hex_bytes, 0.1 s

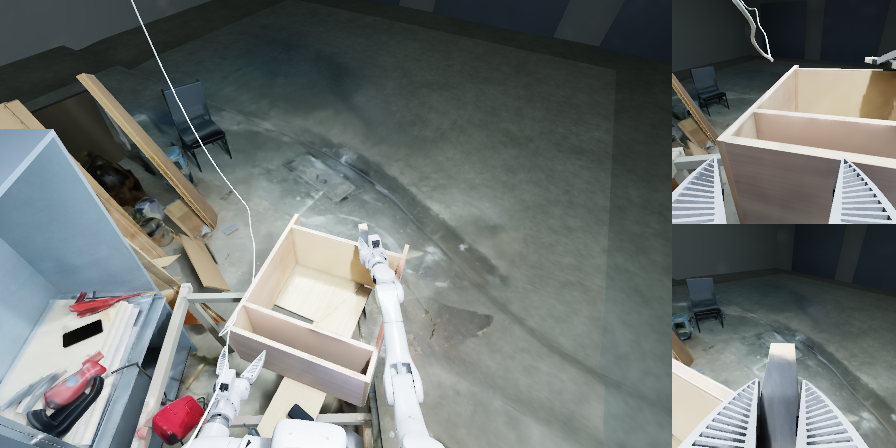R 164 1132 934, -9 43 90, 99 -5 12, 39. L -268 1147 454, 6 37 93, 100 3 -7, 119. Camera 1438, 2 74 67, 100 -3 0

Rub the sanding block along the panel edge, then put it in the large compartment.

7D78C77AE800800800C0C800800800800800800030
